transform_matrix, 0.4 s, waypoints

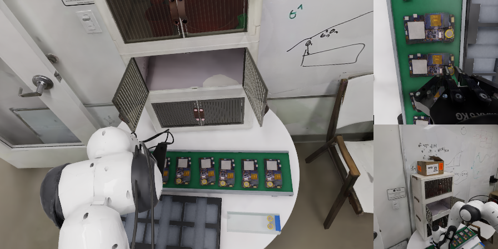R 543 170 79, 1 -15 -99, -100 -6 0, 20. Camera 166 -185 1166, 50 20 -84, 14 -98 -15
matrix: 0.061 -0.998 0.007 0.543 -0.987 -0.062 -0.148 0.170 0.148 0.002 -0.989 0.079; gripper: 0.020

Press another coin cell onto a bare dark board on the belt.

matrix: 0.052 -0.999 0.000 0.543 -0.989 -0.052 -0.142 0.171 0.142 0.007 -0.990 0.059; gripper: 0.000
